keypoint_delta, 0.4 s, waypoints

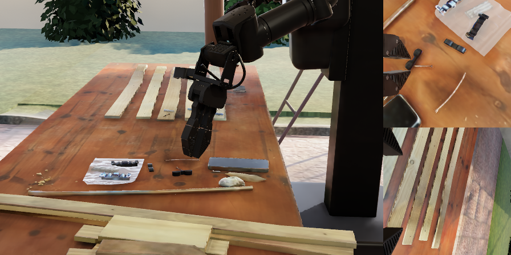R 164 261 2569, -77 60 -23, -30 -1 95, 108. L 8 460 1336, -25 94 -22, 71 33 62, 19. Camera 516, 0 29 96, 100 -1 0

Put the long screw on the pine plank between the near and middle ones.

L462531510519505518511509511
